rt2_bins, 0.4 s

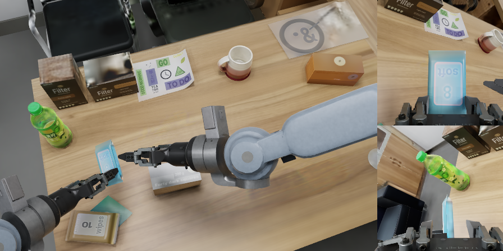R 405 101 207, 42 74 -52, 23 -64 -73, 49. L 396 160 159, 46 -62 -63, -19 -77 61, 51. Camera 119 51 899, 41 -13 -90, -30 -96 0

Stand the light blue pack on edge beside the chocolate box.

0 128 128 128 128 128 128 137 128 128 128 128 128 128 158
